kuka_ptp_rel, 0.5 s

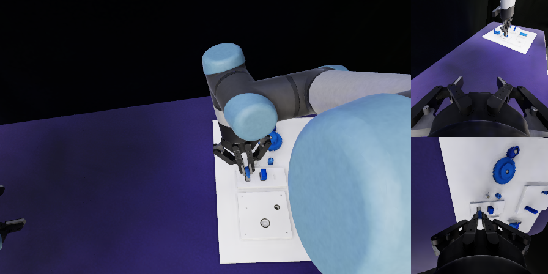R joints -176 -74 114 -116 -99 15, 444 -121 60, -24 -18 -95, -14 -97 21, 9. L joints -157 -83 136 -150 -140 80, 398 364 138, 39 -66 -64, -86 -50 0, 85. Camera 7 61 803, 58 -11 -81, -19 -98 0

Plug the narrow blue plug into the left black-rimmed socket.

R: PTP_REL {A1 0.03, A2 0.73, A3 0.43, A4 -1.16, A5 0.01, A6 0.03}
R: GRIP(0.0)
L: GRIP(84.9)
